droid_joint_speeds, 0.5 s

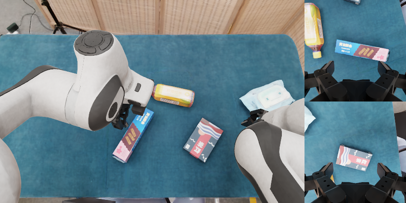R joints -1 -35 -2 -166 9 133 47, 328 -243 205, 5 14 -99, -98 20 -2, 85. L joints -12 -21 -7 -152 -12 131 45, 367 103 214, -3 -10 -99, -98 19 1, 85. Camera 157 4 855, 36 5 -93, 13 -99 0

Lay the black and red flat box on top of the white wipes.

[0.09, 0.19, -0.11, -0.13, 0.21, 0.34, -0.07, 0.00, -0.13, 0.37, -0.09, 0.15, -0.13, 0.23, 0.06, 0.00]
